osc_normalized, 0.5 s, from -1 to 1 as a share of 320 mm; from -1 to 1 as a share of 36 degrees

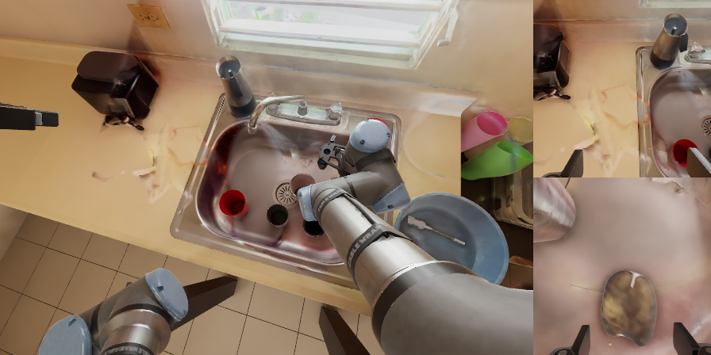R 548 -168 63, 0 0 -100, 98 -21 0, 73. L 371 364 569, 49 1 -87, 0 -100 -1, 88. Camera 268 -69 823, 29 20 -94, 25 -96 -12

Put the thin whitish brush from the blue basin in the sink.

[-0.126, -0.242, 0.338, 0.052, -0.014, -0.018, -0.07, 0.000, 0.000, 0.000, 0.000, 0.000, 0.000, -1.00]
